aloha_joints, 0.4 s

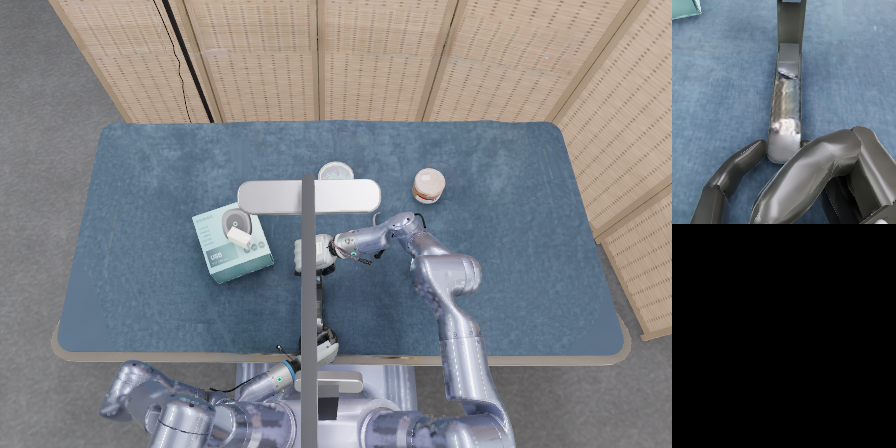R joints 97 -89 -19 -51 -124 53 48, 371 54 98, -30 -10 -95, -6 99 -8, 25, tips -11 93 116, -26 116 143, -31 83 98, -43 82 79, -60 84 69. L joints -19 -109 4 -93 97 46 133, 249 49 9, 74 8 -67, 11 -99 0, 27, tips -1 88 122, 15 112 152, 20 80 97, 33 82 79, 48 86 68. Camera 16 -7 1215, 40 2 -91, 4 -100 0
[-0.332, -1.904, 0.067, -1.628, 1.697, 0.799, 2.320, 0.27, -0.001, 0.088, 0.122, 0.015, 0.112, 0.152, 0.020, 0.080, 0.097, 0.033, 0.082, 0.079, 0.048, 0.086, 0.068, 1.695, -1.557, -0.331, -0.885, -2.165, 0.933, 0.836, 0.25, -0.011, 0.093, 0.116, -0.026, 0.116, 0.143, -0.031, 0.083, 0.098, -0.043, 0.082, 0.079, -0.060, 0.084, 0.069]

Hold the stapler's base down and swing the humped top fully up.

[-0.332, -1.905, 0.066, -1.631, 1.696, 0.795, 2.325, 0.00, -0.001, 0.088, 0.122, 0.015, 0.112, 0.152, 0.020, 0.080, 0.097, 0.033, 0.082, 0.079, 0.048, 0.086, 0.068, 1.678, -1.634, -0.362, -0.701, -2.193, 1.029, 0.948, 0.00, -0.011, 0.093, 0.116, -0.026, 0.116, 0.143, -0.031, 0.083, 0.098, -0.043, 0.082, 0.079, -0.060, 0.084, 0.069]
